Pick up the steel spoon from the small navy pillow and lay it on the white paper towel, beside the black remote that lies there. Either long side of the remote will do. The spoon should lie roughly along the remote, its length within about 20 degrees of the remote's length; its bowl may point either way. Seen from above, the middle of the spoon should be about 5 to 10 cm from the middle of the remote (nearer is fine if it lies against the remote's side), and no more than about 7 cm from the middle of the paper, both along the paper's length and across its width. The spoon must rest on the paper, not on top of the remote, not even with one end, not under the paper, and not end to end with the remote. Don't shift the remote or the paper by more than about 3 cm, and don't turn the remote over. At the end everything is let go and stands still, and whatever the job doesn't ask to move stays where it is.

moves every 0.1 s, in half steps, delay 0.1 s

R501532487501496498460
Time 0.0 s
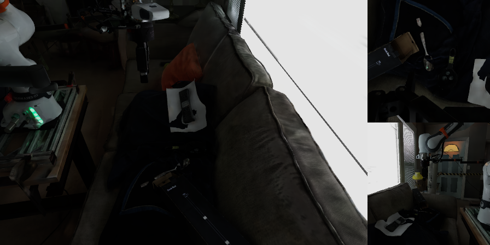C541 R473588407500598481489519598089e362480436

R501566475501494496460
R499608457505488493460
R494636442505484491460
R491654430506478490468
R489660427508476486479
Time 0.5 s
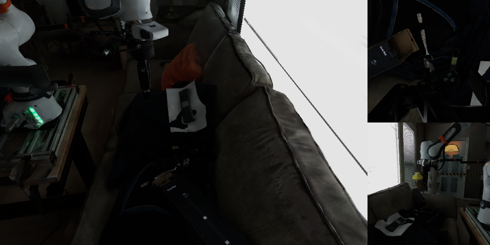C541 R474602402505598483485518597048e369481434

R489662427508474486489
R491660428508474484500
R496660428508474486500
R500662429506474485500
R505658438505476487500
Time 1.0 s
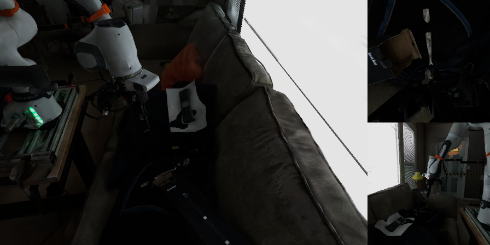C541 R472631390517598490472514595032e387487428

R511652444504478489500
R522634453504482491500
R530620462504488491500
R533598474503492493500
R534582483502494494500
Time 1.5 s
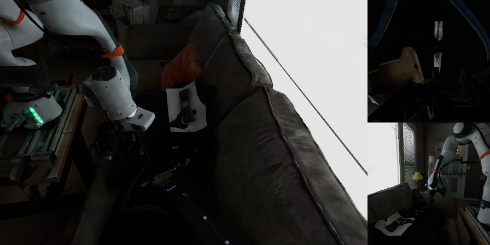C541 R471657381522597495463513592032e403501410

R530552490501496496500
R524526492
R517508494
R511498494
R508496495
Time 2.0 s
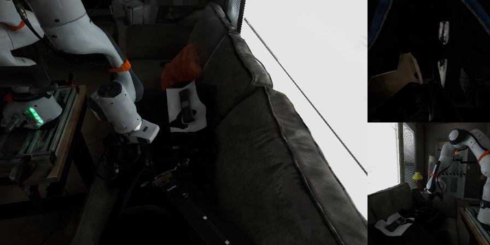C541 R474665380523597496463513592032e408509404

R506498496
R504498495
hold
hold
hold
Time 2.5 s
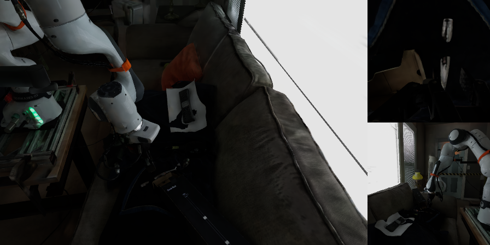C541 R475665380524597496462513591032e408509403

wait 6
R504522500
R507538498
R509548499
R511550498
R511546498
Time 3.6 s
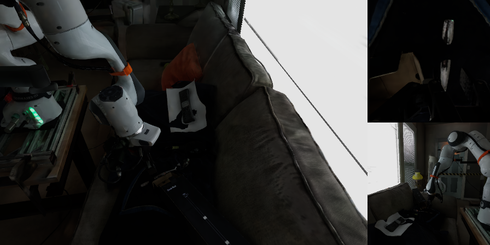C541 R475669380524597496461513591032e410512402

R512538496
R510530495
R508524497
R508522497
R506520496
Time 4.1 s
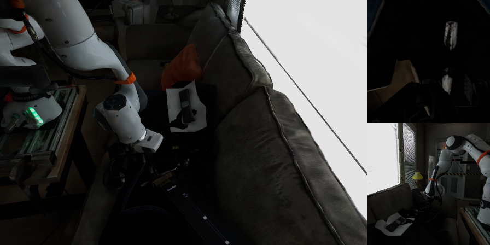C541 R477675380524597497461513591032e413518399

R506522496
R505518498
R503516497
R503514497
R503512497
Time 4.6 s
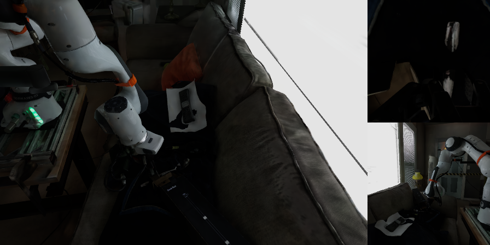C541 R477677380525597497461513591032e414520399

R503512497
R503512497
R503512497
R503510499
R503510499
R503510499
R503510499
R503510499
R503510499
R503510499
R503510499
R503510499
R503510499
R503510499500500500469
R503510499500500500469
R503510499500502500472
R499512502501502503483
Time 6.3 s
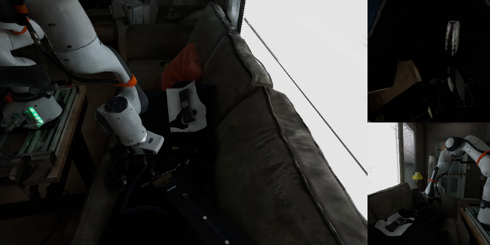C541 R478677379525597496461514591016e414520399

R499512502501502503486
R499512502501502503486
R499512502501502503486
R499512502
R499512502
R499512502
R499512502
R496488505
R493462506
R490426520503510503490
R488392532506520507490
R486368565511540511490
R480352595514556514490
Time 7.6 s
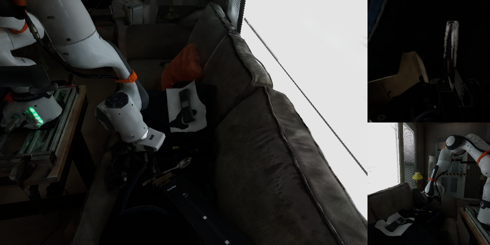C541 R480672380525597496465513593015e413516403

R480360625515566517490
R479376642518572515490
R479400644518576515490
R477420637518580515490
R477438626520580516490
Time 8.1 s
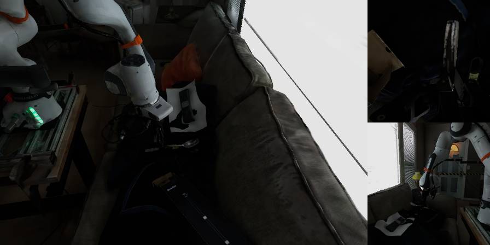C541 R483653400516599495501505600015e410501429

R481448621520580514490
R484458620520580514490
R489462618520580514490
R494466620520580514490
R499468624522580515490
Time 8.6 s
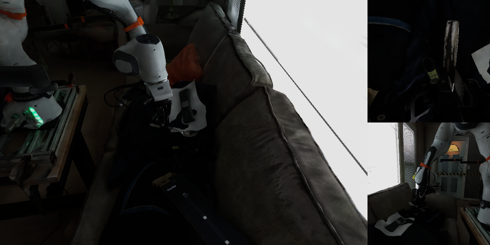C541 R484647422506600498545499589015e406497445

R502472627522580515490
R503476630522580515490
R505484633521580517490
R506490635521580517490
R508500640521578517490
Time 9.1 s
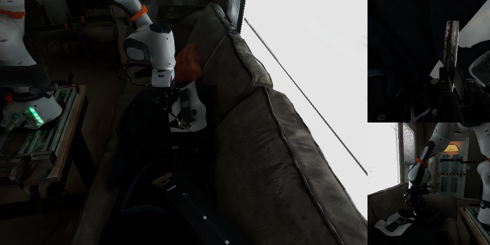C541 R487645445501600507581495559015e404498453

R510508645520576516490
R509514638518566515490
R508518630516558515490
R503518608515542512490
R501516591511528511490
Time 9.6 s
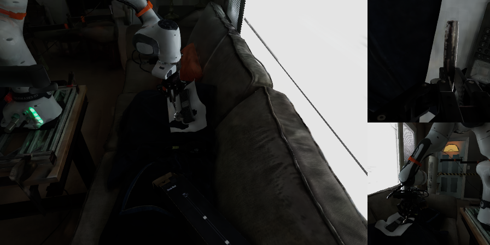C541 R490647468499599514597497524015e406501461

R498506559510518508490
R494498538508512507490
R491492524508510507490
R488488519510510506490
R486488518510508506490
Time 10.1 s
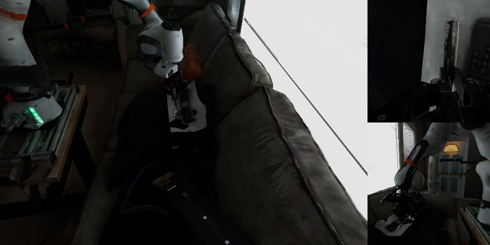C541 R492650475499599515598498517015e408504465

R485488518510508506490
R488488515507506505490
R492488510505504504490
R493488506
R494490504
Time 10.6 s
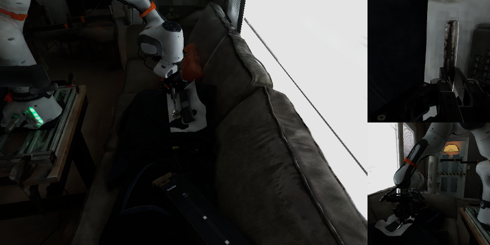C541 R491650477497598518599500514015e408504465

R496492500
R496496499
R494500498
R494502498
R494504498
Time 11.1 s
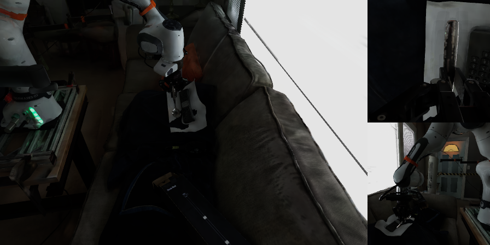C541 R491648477497598519599500513015e407503464

R494502498
R496502499
hold
hold
hold
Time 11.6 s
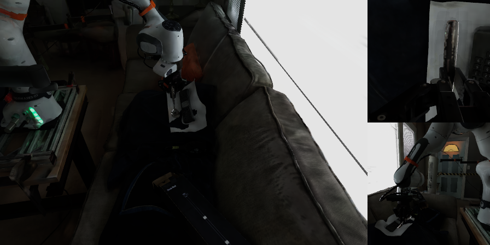C541 R490649477496598519599501514015e407503464

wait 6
R503512499
R504522500
R504530501
R506534500
R509534499
R509536499
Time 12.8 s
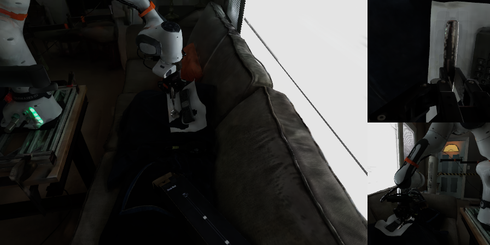C541 R489651478497598519599501514015e408504464

R511534500
R512536502
R514532503
R516526502
R518522503
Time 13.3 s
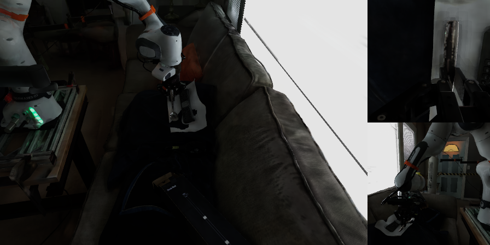C541 R488654477497598518599501513015e409505465

R518518503
R520516503
R520516503
R516516502
R511512500
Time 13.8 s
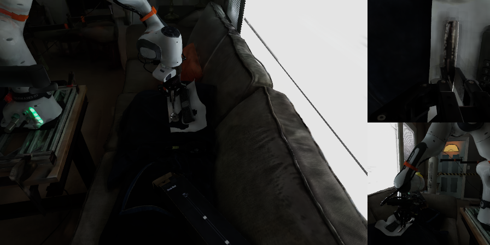C541 R489655478497598519599501513015e410507465

R506508500
hold
hold
R497496503
R495496502
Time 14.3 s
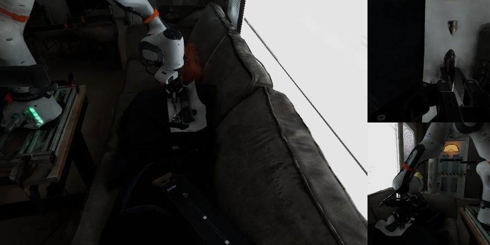C541 R491657478497598519599500514015e412508466

R496496500
R496496500
R496496500
R496496500
R496496500
R496496500
R496494500500500500514
R496494500500500500511
R494484498500500500511
R495474496
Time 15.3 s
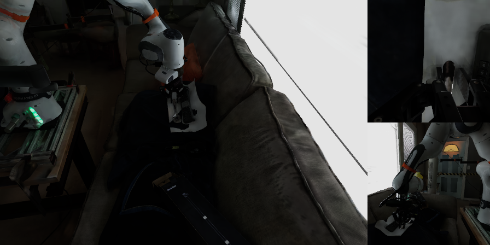C541 R491657478497598519599500514025e411508465

R490456492
R486440486
R479420481
R471404480
R460394482
